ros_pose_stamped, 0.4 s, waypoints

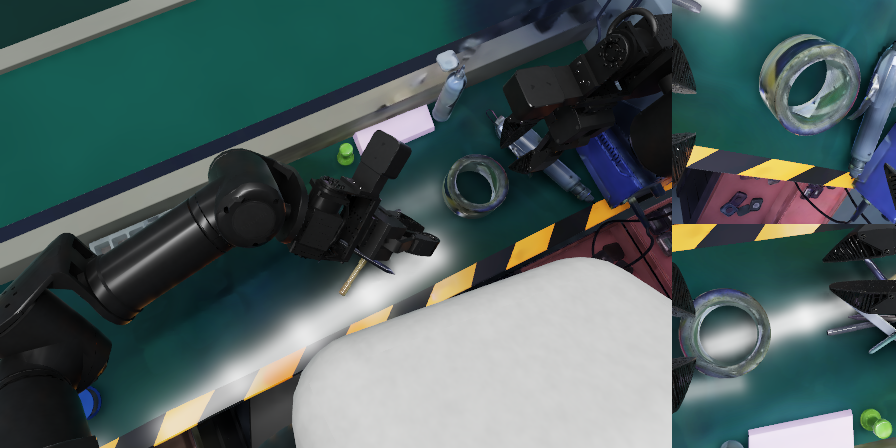R 399 -222 152, -6 24 -97, 98 21 0, 29. L 301 -97 77, 4 -68 -73, -70 -54 47, 28. Camera 148 58 846, 23 -2 -97, -7 -100 0
right_pose: {position: {x: 0.3994, y: -0.2221, z: 0.1521}, orientation: {x: -0.622, y: -0.773, z: -0.077, w: 0.098}}
right_gripper: {position: 0.0287}
left_pose: {position: {x: 0.3014, y: -0.0967, z: 0.0770}, orientation: {x: 0.862, y: -0.347, z: 0.156, w: 0.334}}
left_gripper: {position: 0.0277}

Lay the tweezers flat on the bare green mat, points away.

right_pose: {position: {x: 0.3994, y: -0.2221, z: 0.1521}, orientation: {x: -0.622, y: -0.773, z: -0.078, w: 0.098}}
right_gripper: {position: 0.0283}
left_pose: {position: {x: 0.3057, y: -0.0888, z: 0.0659}, orientation: {x: 0.897, y: -0.363, z: 0.076, w: 0.241}}
